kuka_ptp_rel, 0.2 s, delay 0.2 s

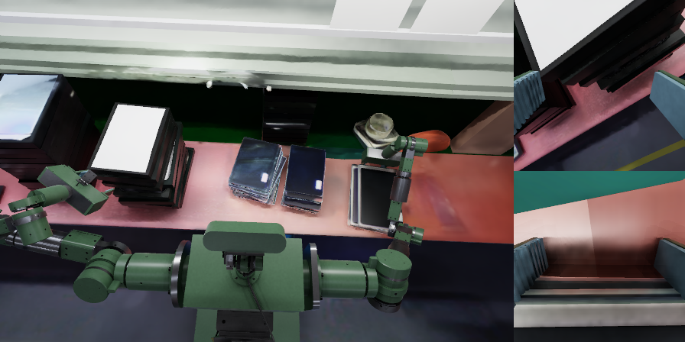R joints 138 -57 -92 -76 28 114 0, 551 -554 18, 20 -4 -98, -13 -99 1, 86. L joints -50 13 -24 -141 -125 111 -34, 259 477 357, 55 0 -83, -50 -80 -33, 86. Camera -100 -15 1176, 46 0 -89, 3 -100 2

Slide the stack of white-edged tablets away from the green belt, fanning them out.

R: PTP_REL {A1 -0.58, A2 1.05, A3 -0.86, A4 -1.45, A5 2.03, A6 0.23, A7 1.07}
L: GRIP(85.8)
